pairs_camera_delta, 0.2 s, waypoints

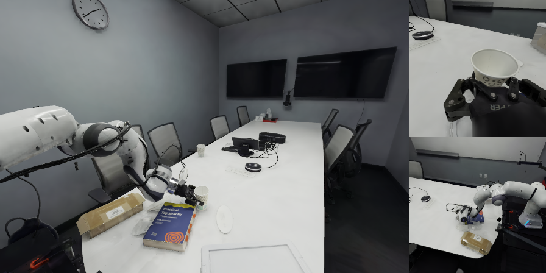R -10 361 942, 89 44 12, -1 27 -96, 78. Camera 662, -2 -96 -28

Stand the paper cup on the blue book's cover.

position x=-1 y=-23 z=-8 rotation rx=+0.2 ry=-0.3 rz=+0.2 grip=+1
